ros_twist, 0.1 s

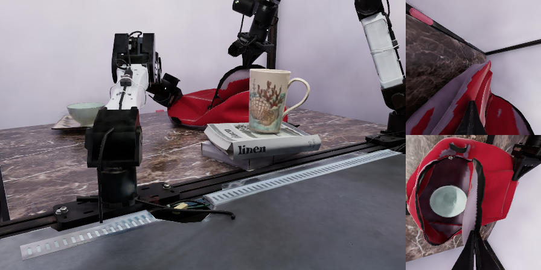R 387 -160 196, 39 9 -92, 87 30 40, 4. L 581 -19 83, 40 -84 -36, -14 -44 89, 0. Camera -552 563 269, 83 -49 -25, -51 -86 -1

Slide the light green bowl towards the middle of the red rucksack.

right_twist: {linear: {x: 0.021, y: 0.002, z: 0.002}, angular: {x: 0.00, y: 0.00, z: 0.00}}
right_gripper: {position: 0.002}
left_twist: {linear: {x: 0.000, y: 0.000, z: 0.000}, angular: {x: 0.00, y: 0.00, z: 0.00}}
left_gripper: {position: 0.000}
